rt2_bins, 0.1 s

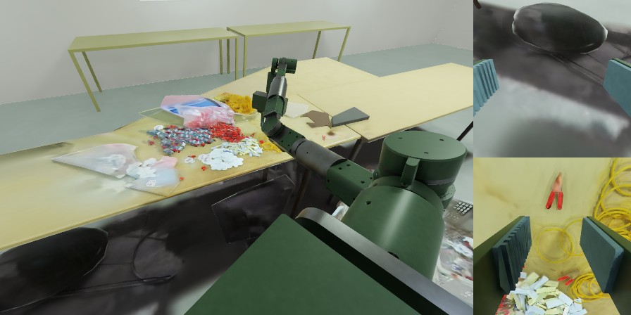R 623 -763 49, 0 0 -100, -97 -25 0, 40. L 642 404 -206, 75 1 -66, 0 -100 -3, 86. Base. Head -45 42. Camera 121 -43 590, 53 -54 -66, -71 -71 1

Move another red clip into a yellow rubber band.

0 129 121 125 129 127 113 166 128 128 128 128 128 128 1 128 128 128 128 128
